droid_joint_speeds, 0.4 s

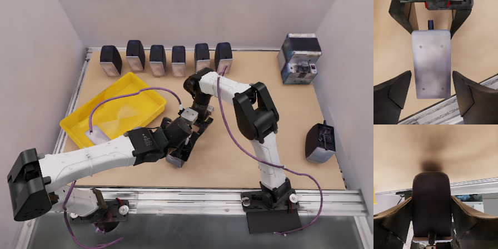R joints 31 128 100 -76 -27 62, 250 -27 64, -43 27 -86, -54 -84 1, 61. L joints -65 83 60 -31 -20 -24, 191 11 129, 55 -34 -76, -54 -84 -1, 69. Camera -117 -5 842, 47 -2 -88, -6 -100 -1

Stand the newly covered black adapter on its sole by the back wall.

[0.00, -0.01, -0.01, 0.00, -0.01, 0.00, 0.54, 0.00, 0.03, 0.04, -0.03, 0.00, 0.00, 0.22]
